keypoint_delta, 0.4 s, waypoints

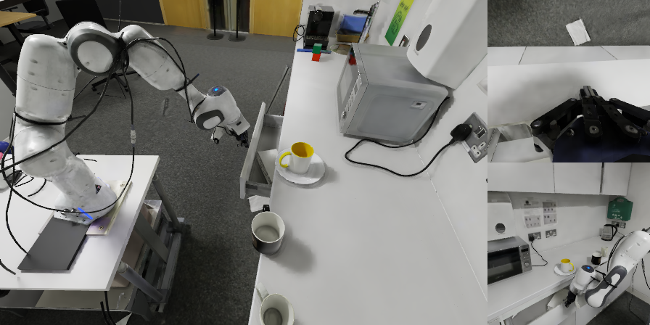R 19 711 764, 35 93 12, 16 -19 97, 1. Camera 629, 0 74 68, 100 0 0

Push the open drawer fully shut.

R568514492530487504527488495
